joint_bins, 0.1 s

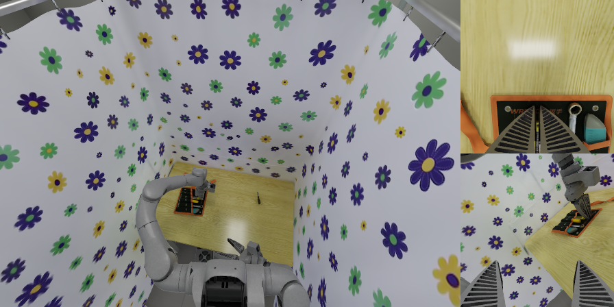R joints -143 4 9 -166 5 -43 66, 169 31 185, 40 87 -30, 65 -50 -57, 119. L joints -31 34 126 -92 -33 43 -52, 526 205 20, 1 9 -100, -100 8 0, 5. Camera -62 -25 1293, 62 2 -79, 3 -100 -1

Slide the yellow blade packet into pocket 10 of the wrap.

128 128 128 128 128 128 128 253 127 130 130 128 129 126 128 9
